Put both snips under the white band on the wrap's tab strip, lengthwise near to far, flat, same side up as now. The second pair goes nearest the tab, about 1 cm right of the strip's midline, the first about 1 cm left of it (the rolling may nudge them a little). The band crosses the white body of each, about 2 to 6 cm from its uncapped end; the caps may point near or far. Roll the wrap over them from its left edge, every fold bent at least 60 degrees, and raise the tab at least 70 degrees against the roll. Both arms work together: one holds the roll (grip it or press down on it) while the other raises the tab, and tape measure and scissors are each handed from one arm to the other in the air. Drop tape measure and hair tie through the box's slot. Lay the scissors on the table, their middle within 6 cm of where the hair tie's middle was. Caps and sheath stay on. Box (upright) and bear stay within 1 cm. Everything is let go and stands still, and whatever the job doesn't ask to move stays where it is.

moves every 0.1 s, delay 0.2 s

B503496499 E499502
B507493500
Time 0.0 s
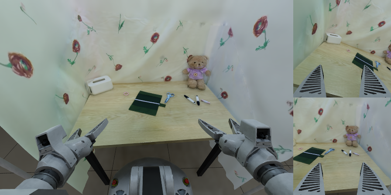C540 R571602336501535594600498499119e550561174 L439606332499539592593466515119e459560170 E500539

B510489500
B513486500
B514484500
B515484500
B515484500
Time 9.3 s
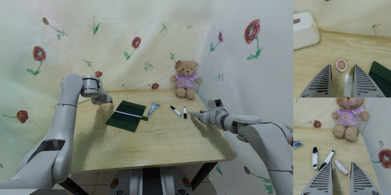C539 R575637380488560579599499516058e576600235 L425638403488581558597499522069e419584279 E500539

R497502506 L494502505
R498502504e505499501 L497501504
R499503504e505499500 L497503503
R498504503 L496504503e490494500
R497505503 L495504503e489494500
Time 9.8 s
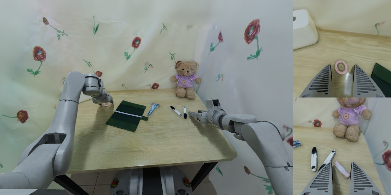C539 R574639383487560579599499517058e577600237 L424640405487582556597500523069e419581283 E500539

R497503503 L491502502
R498501502 L496500501
hold
hold
hold
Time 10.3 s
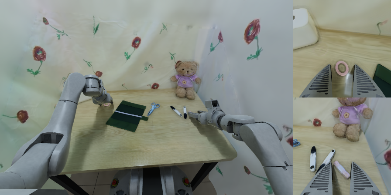C539 R573641384487560579598499517058e577600237 L423642406487582556597500523069e416580283 E500539

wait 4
L499501501
hold
hold
hold
L499499499
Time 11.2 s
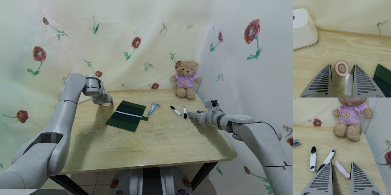C539 R573641384487560579598499518058e577600237 L423642406487582556597500523069e416580283 E500539

hold
hold
R500501500 L500500500
L500501500
hold
hold
hold
R500500500 L500502500
hold
L500500500
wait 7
L500499500
R500499500
R500499500500500500460 L501499500500500500460
R500499500500500500460 L501499501500500500460
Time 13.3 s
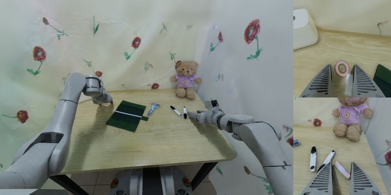C539 R573641384487560579598499518058e577600237 L423642406486582556597500523069e416580283 E500539

R501499500500500500477 L499499500500500500478
L499499500500500500491
L499499500500500500491
L500499501501500500492
hold
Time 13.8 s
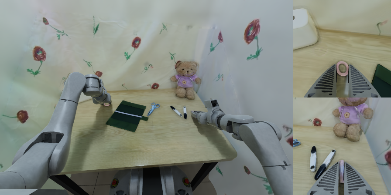C539 R573641384487560579598499518014e577600237 L424642406487582556597500523035e416580283 E500539

hold
hold
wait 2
R499500500500500500486 L498485499505497503490
R500500500500500500486 L496470498510494505490
R500500500500500500489 L499476497509495504490
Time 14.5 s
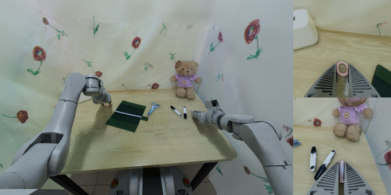C539 R573641384486560579598499518013e577600237 L423640407485581557597501524035e416581282 E500539

R500500500500500500489 L496477496510494504490
R500500500500500500489 L492471497512493506490
L496480497508495504490
R493487500501499500490 L490487499507496503490e511511488
R486474500502497501490 L483485502509495504490e510511485
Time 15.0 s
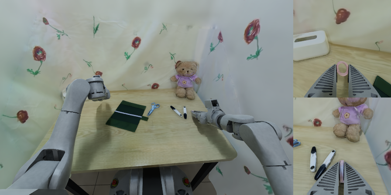C539 R573641384486560579598499518012e577600237 L420625406471567568594505534035e419587273 E500539

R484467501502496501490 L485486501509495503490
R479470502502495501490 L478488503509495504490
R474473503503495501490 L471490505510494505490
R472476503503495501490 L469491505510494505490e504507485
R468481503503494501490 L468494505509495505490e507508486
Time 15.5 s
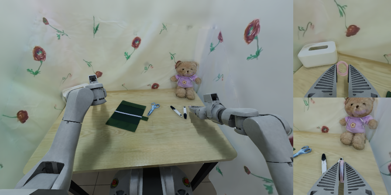C539 R565628384481558579597500524012e578599240 L410617407460552575590506544035e421591267 E500539

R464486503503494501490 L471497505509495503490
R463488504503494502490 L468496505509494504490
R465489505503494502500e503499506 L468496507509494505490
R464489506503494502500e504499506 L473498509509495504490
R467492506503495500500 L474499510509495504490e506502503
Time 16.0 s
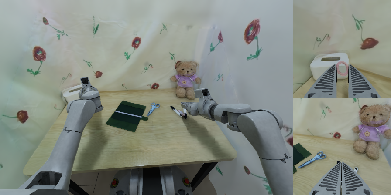C539 R548621384471553579594501534000e577600242 L393612411448534578584506554035e421593262 E500539

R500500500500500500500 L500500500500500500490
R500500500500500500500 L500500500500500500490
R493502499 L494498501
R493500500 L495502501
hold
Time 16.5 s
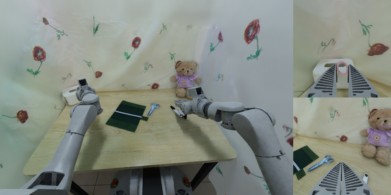C539 R539619385466552579592502538000e578600244 L387611413443526578582505558035e421593262 E500539

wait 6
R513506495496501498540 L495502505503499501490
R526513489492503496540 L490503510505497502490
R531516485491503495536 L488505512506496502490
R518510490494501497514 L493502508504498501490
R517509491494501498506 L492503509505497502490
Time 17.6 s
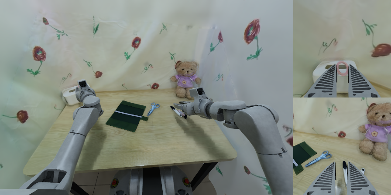C539 R545622382470558576593501536039e578599246 L383612415440520578580504560035e422593264 E500539

R521511489493502497500 L487504513506496503490
R516509492495502498500 L491504510504497501490
R513507493495501498500e521493505 L493501509504498501490
R515508492495501498500e532488506 L493502509505498502490
R524509494495502496500 L492503509504497502490
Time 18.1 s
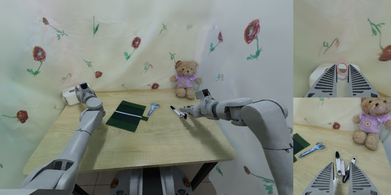C539 R553627378475566571594500534048e582598249 L378614420436511576577502564035e424590271 E500539

R514505497497501498500 L493503509503498501490
R506502499 L494502508503498500490
R502502499 L495502507503499500490
R501502498e515493498 L498501505
R501502498e518491497 L499501503
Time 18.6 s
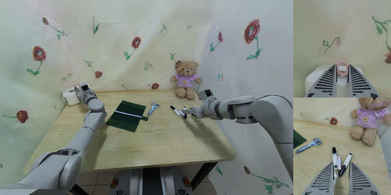C539 R558629377478570568595499532048e591595251 L374616424433505574574500567035e425587279 E500539

R505503499 L499502504
R499502498 L499504504
R499502499 L499503504
Re520489497 L499503504
Re524487497 L499502503
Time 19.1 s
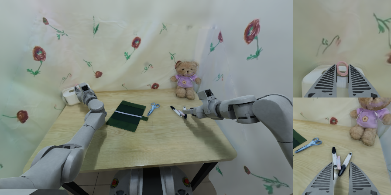C539 R559629377478570568595499532048e594593250 L373617425433504574574500567035e426585283 E500539

R506500501
R499500499
L501500500500499500514
L501500500500499500513
L500500500500500500509
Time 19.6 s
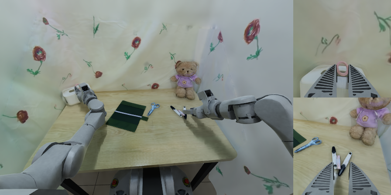C539 R559629376478570567595498533048e599590250 L372617426433504574574500567036e426584284 E500539

hold
hold
hold
hold
hold
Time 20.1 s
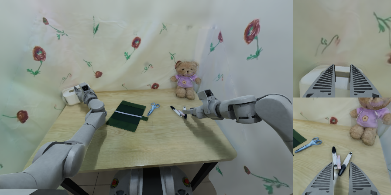C539 R559629376478570567595499532048e600590250 L373617426433504574574500567045e426583285 E500539

hold
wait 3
R491503511502501500488
R481506523503502500488
R488500521503502501495
R488497523503503501500e500498513
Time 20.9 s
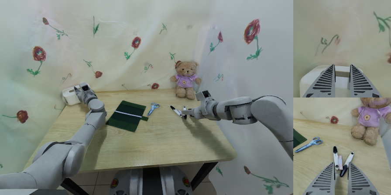C539 R555631378478570568595499532039e599590251 L373617426433504574574500567045e426583285 E500539

R483502526503503500500e498499516
R490498523503502500500
R493498521504502500500
R491503519503502500500
R490503517
